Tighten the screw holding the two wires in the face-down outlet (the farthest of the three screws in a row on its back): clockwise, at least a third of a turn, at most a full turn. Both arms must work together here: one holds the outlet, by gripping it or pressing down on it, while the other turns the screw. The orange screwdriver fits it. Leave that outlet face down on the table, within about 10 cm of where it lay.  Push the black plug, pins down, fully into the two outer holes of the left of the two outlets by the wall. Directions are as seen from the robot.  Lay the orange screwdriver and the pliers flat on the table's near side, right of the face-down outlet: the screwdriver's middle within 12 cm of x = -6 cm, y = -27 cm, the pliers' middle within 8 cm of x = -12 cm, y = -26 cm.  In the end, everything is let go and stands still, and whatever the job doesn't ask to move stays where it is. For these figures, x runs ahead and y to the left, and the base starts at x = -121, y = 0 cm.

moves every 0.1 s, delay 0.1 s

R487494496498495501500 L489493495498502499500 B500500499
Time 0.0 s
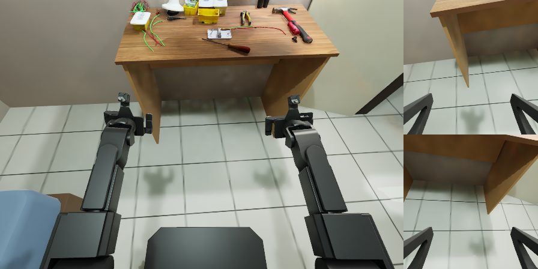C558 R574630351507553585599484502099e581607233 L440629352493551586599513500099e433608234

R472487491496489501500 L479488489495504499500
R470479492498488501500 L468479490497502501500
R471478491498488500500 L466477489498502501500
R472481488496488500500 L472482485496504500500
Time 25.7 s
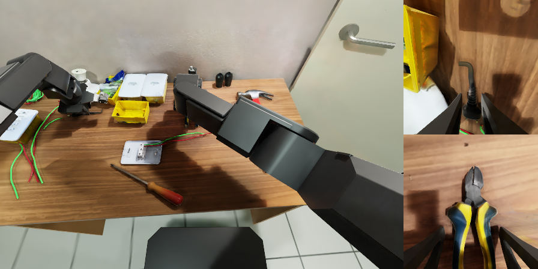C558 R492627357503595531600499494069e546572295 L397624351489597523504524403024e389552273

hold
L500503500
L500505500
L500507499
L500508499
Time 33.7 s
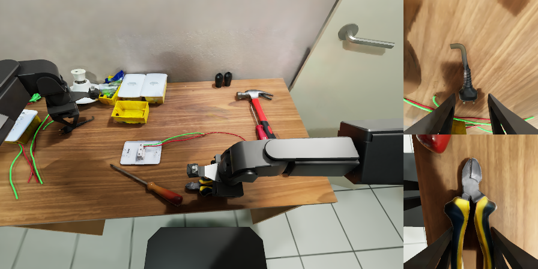C558 R510627285471596497498502600046e600561290 L392620336482598490551501414041e389558269

hold
L499503500
L498506501
L498506501
L500506501499499500492e497487507
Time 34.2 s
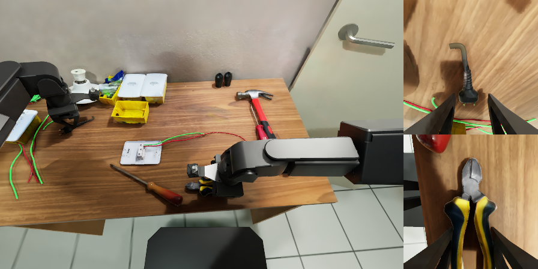C558 R510627285471596497498502600046e600561290 L391621336482598490551500414041e390558270

L499505503500499500492e496484508
L491500501500500503495
L486500500500498502500
L490502500
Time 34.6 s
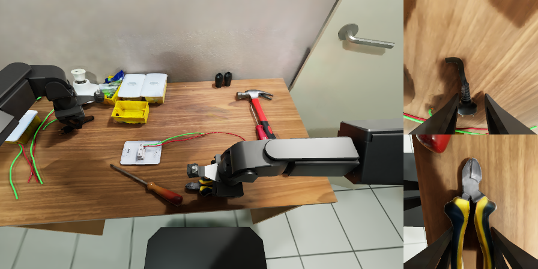C558 R510627285471596497498502600046e600561290 L393625337483598489551499414033e390555272

L493501501e497490504
L495501502501499501495e497489504
L493500501501499502495
L490501500
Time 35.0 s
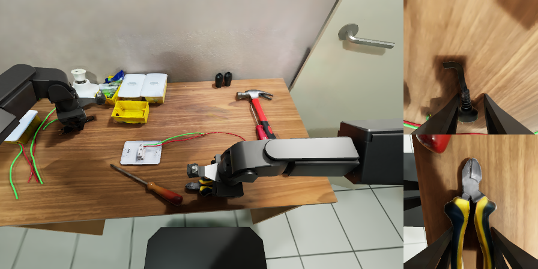C558 R510627285471596497498502600046e600561290 L393627337483598489551499414029e390553274

L492503500
L494503499
L500500500500500500500
hold
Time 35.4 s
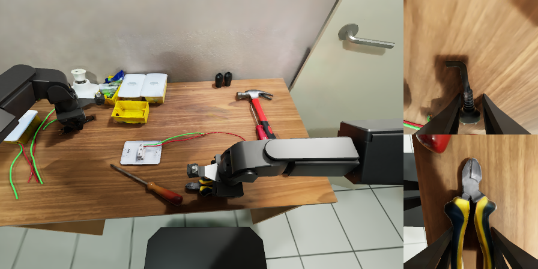C558 R510627285471596497498502600046e600561290 L392628337483598490551500414027e390553274

hold
hold
L500500500500500500473
L500500500500500500473
L500500500500500500487
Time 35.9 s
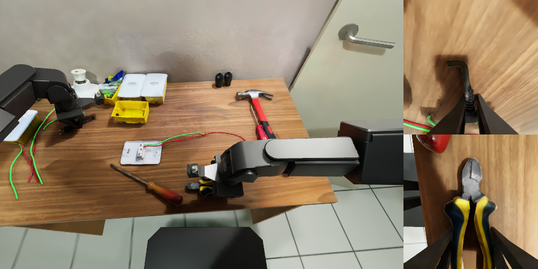C558 R510627285471596497498502600046e600561290 L392628337483598490551500414010e390553274

L500500500500500500493
L500500500500500500493
L500500500500500500493
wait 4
R500500500500500500514 L500485501501499498493
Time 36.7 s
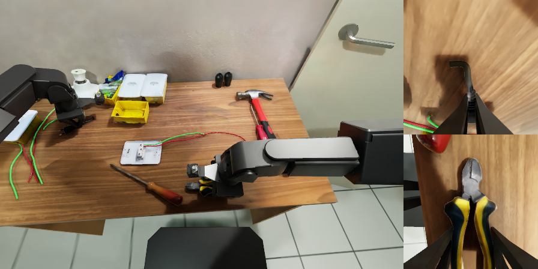C558 R510627285471596497498502600046e600561290 L392628337483598490551500414008e390553273

L501469501502497497493
R500499500500500500518 L501456505509492491493
R500498500500500500508 L502450509515486484493
R500489500 L505451510519482481493e470480466
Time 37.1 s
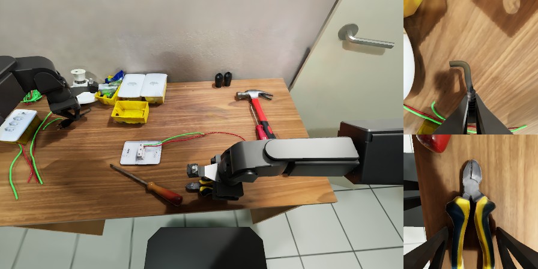C558 R510627285471596497498502600062e600561290 L395616339496600495560499420008e386550269

R500481501 L512458509522480479493e472483462
R499468501 L518463512524481483493
R499458506 L530469517526482482493
R499452509503500502500 L540472521529483483493
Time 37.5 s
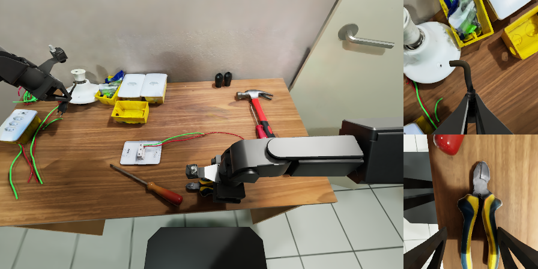C558 R510621283473596494498505600063e600560291 L398600346520593531584500445008e377547256

R500454508503500502500 L541471522531483485493
R500470506503499502500 L542472522531484488493
R501485505503500501500 L550474523531485489493
R502495505 L553480524529487491493
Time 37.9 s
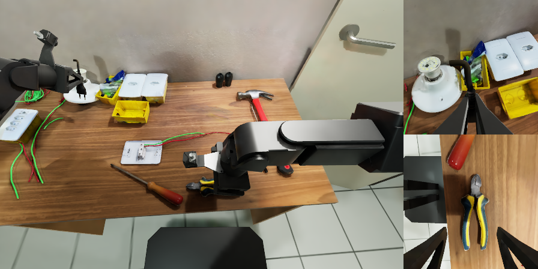C558 R509609284472596496497504600063e601554293 L409591358518565574597502474008e379558248

R502495504e501487506 L553486524526490492493
R502495504e500486507 L548494526522492495493
R503495504 L545500526519493496493
R502498501 L536508522513495497493
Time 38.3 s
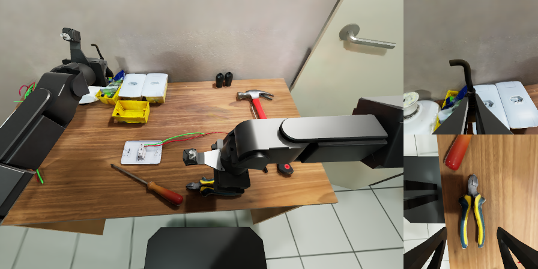C558 R509608285472596497498502600063e601552294 L427586369508531595600501491008e393575253

L524516517508495498493
L508514512505496500493e521514506
Re498490506 L501515507e513509501
Re498491506 L496508503
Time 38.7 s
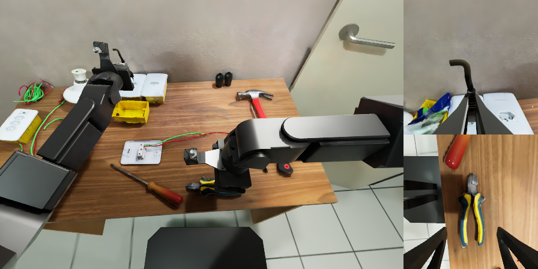C558 R510607285471596497498503600063e601551295 L437592375505521598600500495008e405584257

R501499502 L494503501
L496497501
L497497501
L497497501
L497497501
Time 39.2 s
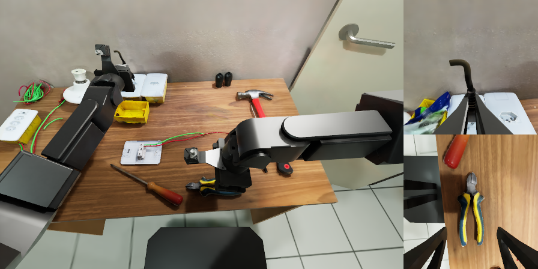C558 R510607285472596498498502600063e601549296 L437594375504521598600500496008e406585257

L498498500
L499498500
hold
hold
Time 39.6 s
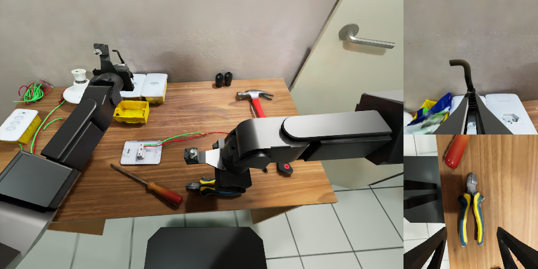C558 R510607285472596497498502600063e601549296 L436593375503520598600500497008e406585257

hold
L499501502
L498503504
L497505503
L497506503
L499505504
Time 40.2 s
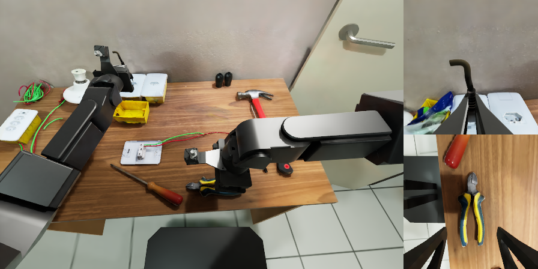C558 R510607285472596497498502600063e601549296 L435595376503520598600500497008e406585257

L499507503
L499506502
L500503502
L501502502
